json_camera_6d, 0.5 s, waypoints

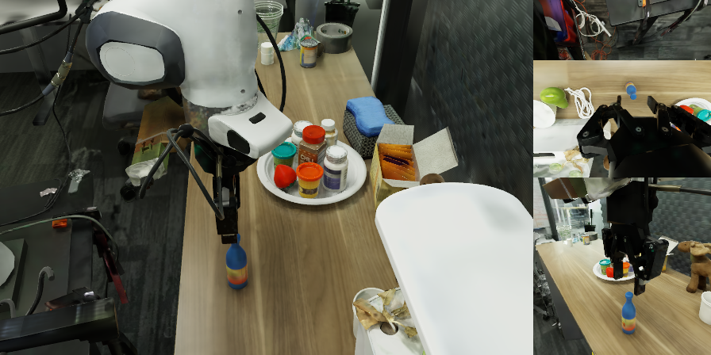R -53 63 686, 0 77 64, -6 -64 77, 57. Camera 635, -1 -76 -65
{"arm": {"position": [-0.053, 0.063, 0.686], "rotation": [-0.998, 0.036, -0.046, -0.059, -0.640, 0.766], "gripper": 0.057}}

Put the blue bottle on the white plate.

{"arm": {"position": [-0.051, 0.060, 0.690], "rotation": [-0.997, 0.050, -0.050, -0.071, -0.654, 0.753], "gripper": 0.057}}
